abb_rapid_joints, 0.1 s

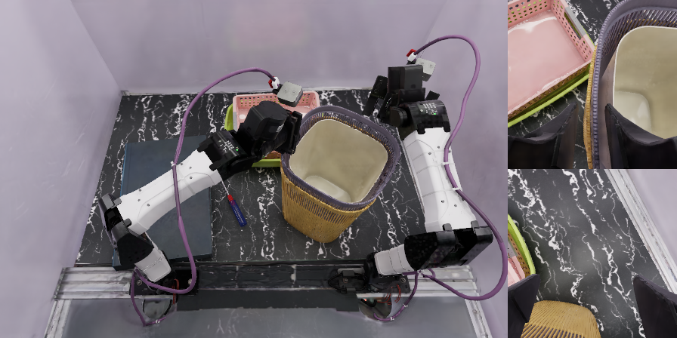R joints 5 82 97 -56 25 21, 363 -332 315, 72 -37 -59, -45 -89 0, 92. L joints -56 93 99 -32 -17 -17, 294 -62 330, 73 -55 -41, -54 -83 14, 28. Camera -181 25 951, 51 1 -86, -1 -100 -2
T_ROB_R: MoveAbsJ [4.9,82.2,96.6,-55.6,25.2,20.6], vmax, fine, tool0;
T_ROB_R: g_MoveTo 91.7;
T_ROB_L: MoveAbsJ [-56.0,92.6,99.3,-32.1,-17.2,-16.9], vmax, fine, tool0;
T_ROB_L: g_MoveTo 28.4;

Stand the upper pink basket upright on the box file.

T_ROB_L: MoveAbsJ [-56.4,91.2,98.3,-31.2,-17.8,-17.8], vmax, fine, tool0;
T_ROB_L: g_MoveTo 0.0;
